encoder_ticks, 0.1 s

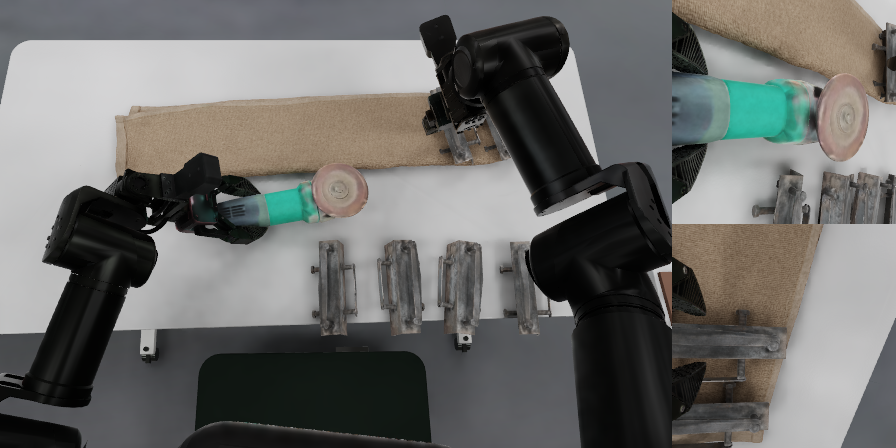R joints -68 -17 52 -47 -57 77 -23, 619 -265 53, 31 -21 -93, 24 -93 29, 44. L joints -13 23 -17 -94 -18 22 -72, 446 92 22, 15 -71 -69, -98 -20 0, 59. Camera 152 -2 858, 31 -5 -95, -1 -100 4
1273,1851,2637,1517,1404,2923,1788,44,1902,2305,1858,979,1844,2300,1228,59

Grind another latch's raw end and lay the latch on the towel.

1298,1771,2604,1341,1348,2999,1762,45,1902,2305,1857,979,1844,2300,1228,18
